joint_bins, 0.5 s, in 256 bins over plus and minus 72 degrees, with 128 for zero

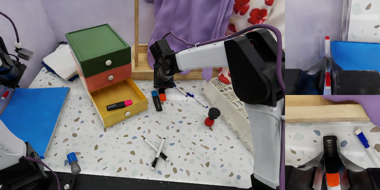R joints 35 126 87 -19 17 25, 435 -42 18, 59 6 -81, 8 -100 -1, 27. L joints 32 102 57 -3 -6 41, 345 572 60, 50 45 -74, 4 -87 -50, 9. Camera -111 8 568, 66 4 -75, 8 -100 2

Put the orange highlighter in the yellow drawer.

133 103 120 119 111 95 0 128 128 128 128 128 128 0
